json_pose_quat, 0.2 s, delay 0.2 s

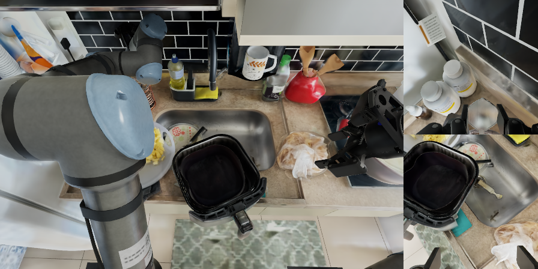R 316 -257 313, 27 37 -89, 81 -58 0, 87. L 771 357 178, 31 57 -76, 71 -67 -21, 37. Camera 79 27 756, 53 2 -84, 2 -100 -1
{"right": {"position": [0.316, -0.257, 0.313], "rotation": [0.105, -0.866, -0.443, -0.207], "gripper": 0.087}, "left": {"position": [0.771, 0.357, 0.178], "rotation": [0.225, -0.874, -0.338, -0.265], "gripper": 0.037}}

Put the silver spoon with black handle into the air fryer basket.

{"right": {"gripper": 0.088}, "left": {"position": [0.768, 0.355, 0.213], "rotation": [0.229, -0.852, -0.343, -0.321], "gripper": 0.000}}
